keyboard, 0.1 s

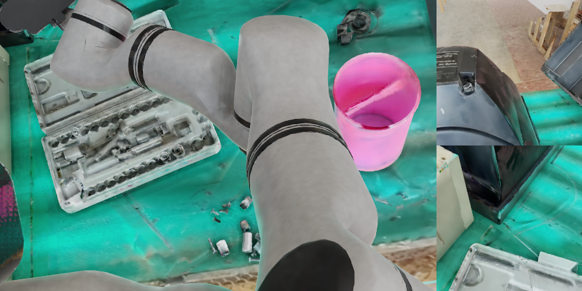R -280 802 486, -29 86 43, 76 -7 65, 5. L -475 482 507, 4 57 82, 100 0 -6, 62. Camera 850, -12 91 39, 99 13 0

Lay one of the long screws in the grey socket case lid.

R> a1 f2 w1 x5
